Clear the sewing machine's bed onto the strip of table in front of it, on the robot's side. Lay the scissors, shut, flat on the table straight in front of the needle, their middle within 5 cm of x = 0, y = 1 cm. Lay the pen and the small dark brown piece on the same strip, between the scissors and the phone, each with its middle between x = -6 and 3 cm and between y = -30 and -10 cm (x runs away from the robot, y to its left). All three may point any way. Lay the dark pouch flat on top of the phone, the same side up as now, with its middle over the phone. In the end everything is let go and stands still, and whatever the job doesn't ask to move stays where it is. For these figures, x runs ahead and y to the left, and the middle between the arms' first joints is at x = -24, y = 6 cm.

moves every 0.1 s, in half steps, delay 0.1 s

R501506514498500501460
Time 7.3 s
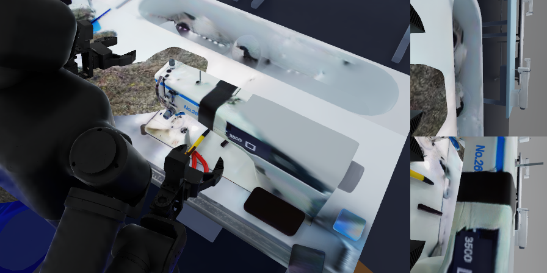C555 R503695377540527588591499459093e449649252 L440696482566527570573498432095e349690372

R500512530497502502460
R501520560494502505460e544564521
R499530581489504506460e556590540
R497534598491502505472
R497540601493502508482
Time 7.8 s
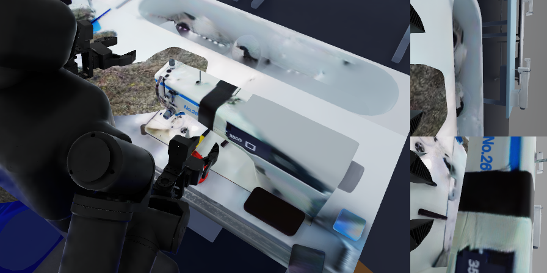C555 R503704394542537583590499456035e456663262 L440696482566527570573498432095e349690372

R501548593490502507492
R499550587490504507500e539580586
R499536564495502504500e539554564
R497526545497500502500
R499514521
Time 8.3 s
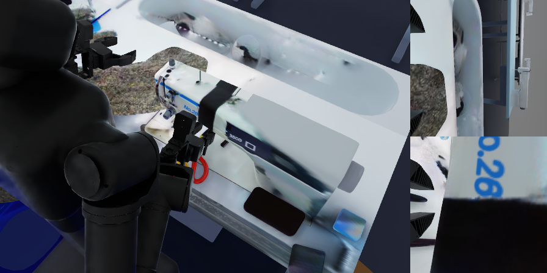C555 R503714409542544580589500454031e461679276 L440696482566527570573498432095e349690372

R497502510e510506507
Re512500499
hold
hold
hold
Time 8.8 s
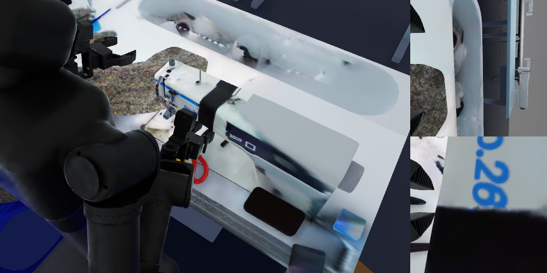C555 R503714410542544579588500453031e463680278 L440696482566527570573498432095e349690372

R497506500
R496512498
R496516498
R496516498e521498494
R499516498e526496495
R500510500
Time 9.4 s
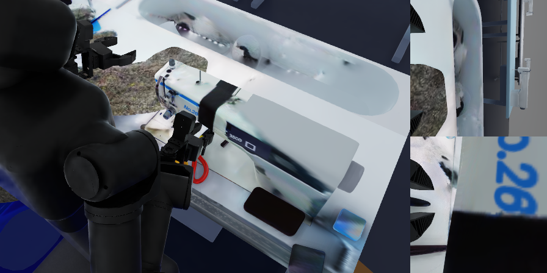C555 R503717410542544580588500453031e464680278 L440696482566527570573498432095e349690372

R500510500
R500512500
R499514498
R499514498
R500508500e514498499
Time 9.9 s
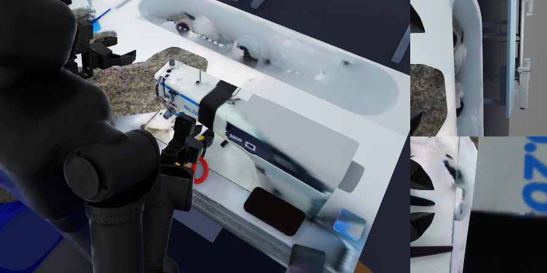C555 R503720410542544580588500453031e466680278 L440696482566527570573498432095e349690372

R500504500e514500499
hold
hold
hold
hold
R500500500500500500469
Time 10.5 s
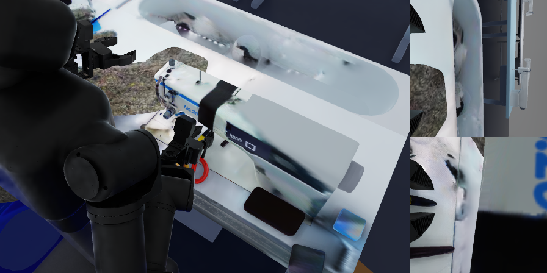C555 R503720410542544580588500453026e467680277 L440696482566527570573498432095e349690372

R500500500500500500469
R500500500500500500479
R500500500500500500489
R500500500500500500489
R500500500500500500489
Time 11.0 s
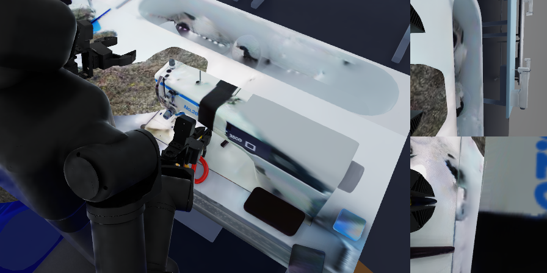C555 R502720410542544580589500453012e469678275 L440696482566527570573498432095e349690372

R500490497
R501478494500498500490
R507464470502484499490
R515456443504472499490
R528466405508460497490
R530476381508448497490
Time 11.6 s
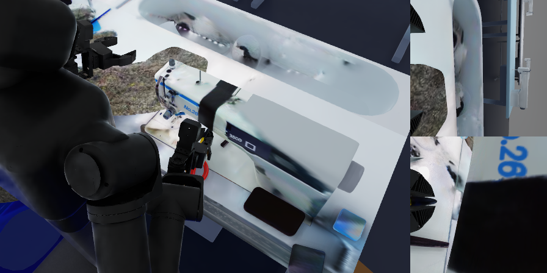C555 R503711400524539589596503473012e476667266 L440696482566527570573498432095e349690372

R538502362504444495490
R540512361504444495490
R540530371502450496490
R538538385502456496490
R528544425502474496490
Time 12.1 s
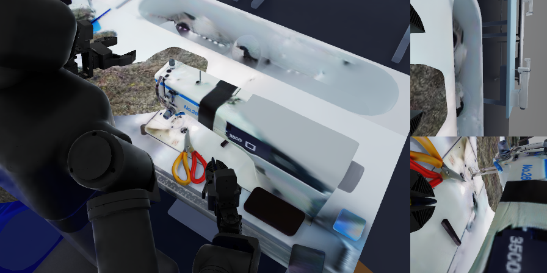C555 R510714367477533591597501524012e487647253 L440696482566527570573498432095e349690372

R521544459500488497490
R503530485
R504520495
R500508500500500500518
R497506500500500500518
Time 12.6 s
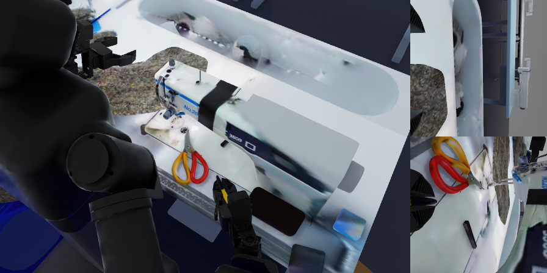C555 R512720364474533591596500528018e489649255 L440696482566527570573498432095e349690372

R497502500500500500515
R499502498500500500507
hold
hold
hold
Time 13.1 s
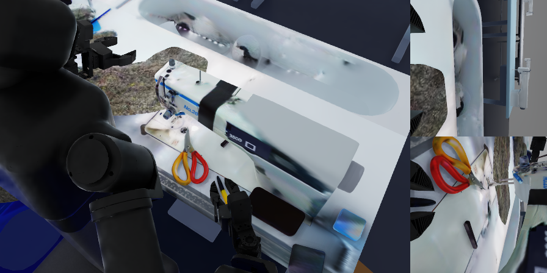C555 R512720364474533591596500528029e490647255 L440696482566527570573498432095e349690372

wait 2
R497490502497500500500
R495480504494500499500
R479470516478504494500
R462466526460508490500
R441466538453506491521
R451478528464502492521
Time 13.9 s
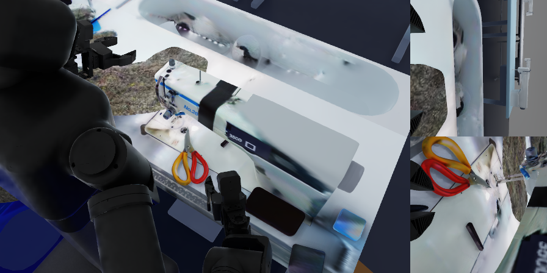C555 R507717368482557580598502520033e495638253 L440696482566527570573498432095e349690372

R440484534457502490516
R436500539440510488506
R416492552432506484500e719508687
R427494536439500484500e694522699
R449504506441496480500e625570686
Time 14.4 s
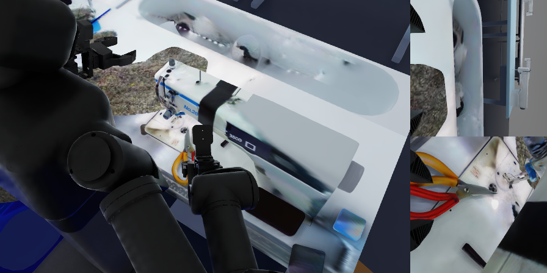C555 R492715379488580559599507512049e515634268 L440696482566527570573498432095e349690372

R478514484451498479500e546604619
R481510495472496486500e475668540
R474506500485498497500e443696488
R475502504493500500500e434694467
R482500503e431686457
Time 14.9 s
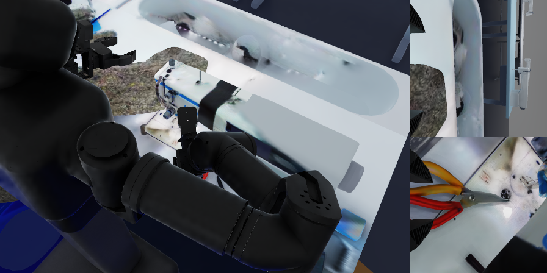C555 R491716377496591541599499512049e534624290 L440696482566527570573498432095e349690372

R488500501e431674452
R493500500e432660451
Re433648453
Re439632456
R506502495e444608460
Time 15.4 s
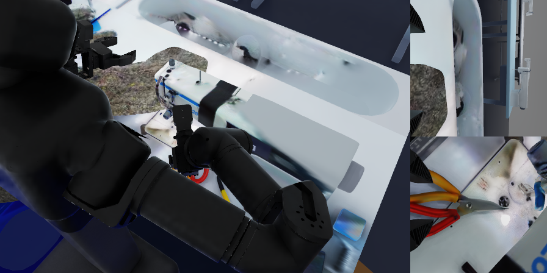C555 R488716378495591541599499514049e532634289 L440696482566527570573498432095e349690372

R512502493498506501500e453580465
R508500494e469550479
Re480534490
Re482530493
Re482532493
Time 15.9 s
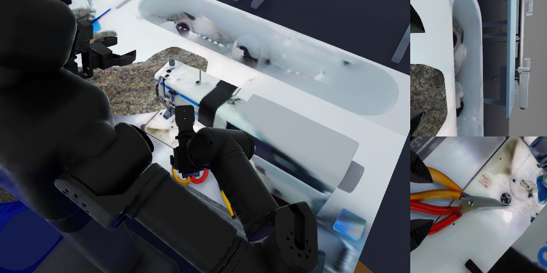C555 R490716377495592540599500512049e528641286 L440696482566527570573498432095e349690372

R498506501
R500512503500496500500
R501512502e509482505
R500512500e513474507
R503514498
R499510498
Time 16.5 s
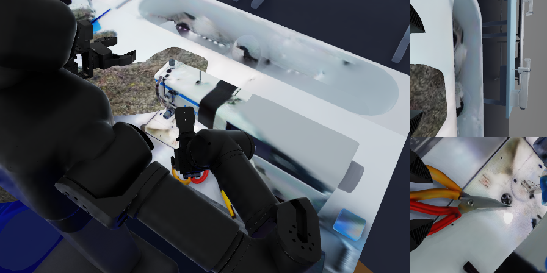C555 R490719378495591540599500514049e529639287 L440696482566527570573498432095e349690372

R500510500
R498512501e506486505
R497514500e509482505
R502514496
R500510497
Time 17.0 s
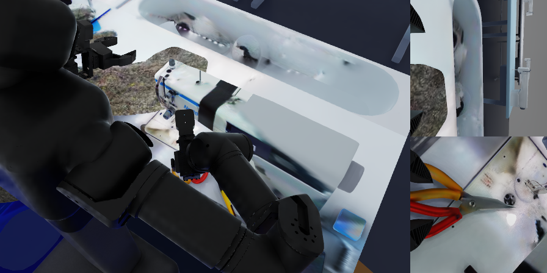C555 R490722378495591540599500514049e530638288 L440696482566527570573498432095e349690372

R502504499
hold
hold
hold
R499502498500500500460
R499500498500500500460
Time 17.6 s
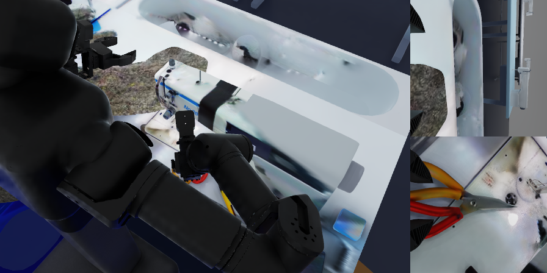C555 R490722378495591540599500513035e530638288 L440696482566527570573498432095e349690372

R500500500500500500460
R499500498500500500471
R499500498500500500471
R500500500500500500471
R497490500
R494478499500498500490
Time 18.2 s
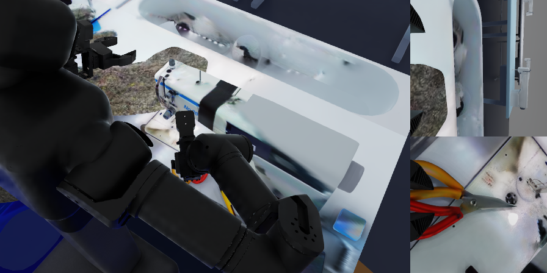C555 R490722377494592540599500513030e530638289 L440696482566527570573498432095e349690372

R470464493502480499490
R447456490502466499490e511484514
R420468501503448500490e509524541
R409482512503434500490
R422496540503436500490
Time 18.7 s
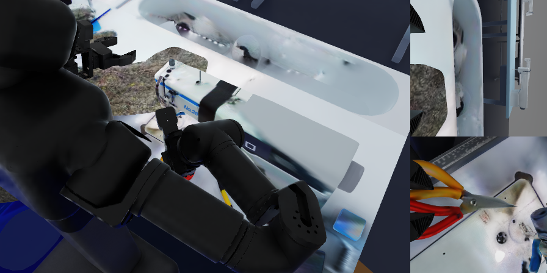C555 R472716377478592533585501553030e532641297 L440696482566527570573498432095e349690372

R446508561504442499490
R472522552503462500490e508514572
R484530528500480500490e512490541
R496528508499492498490
R497516502
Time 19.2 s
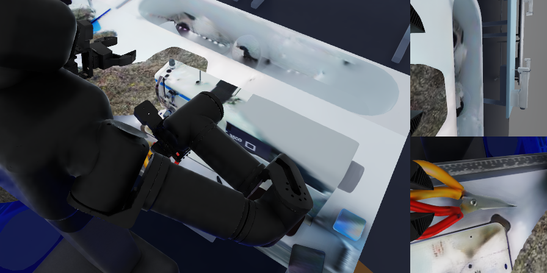C555 R467721385471592528570500572030e532649310 L440696482566527570573498432095e349690372

R498506501500498500517
R500504503500500500517
R501500504503500500515
R500500503503500500507e505490504
Re504490505
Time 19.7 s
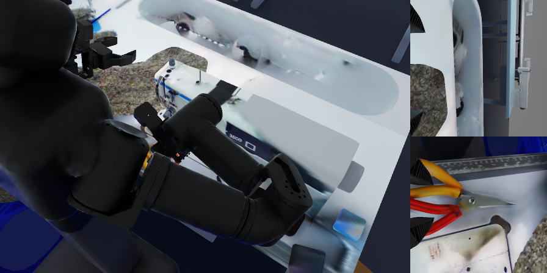C555 R466722385471591529569500572045e532648311 L440696482566527570573498432095e349690372

hold
hold
hold
hold
hold
hold
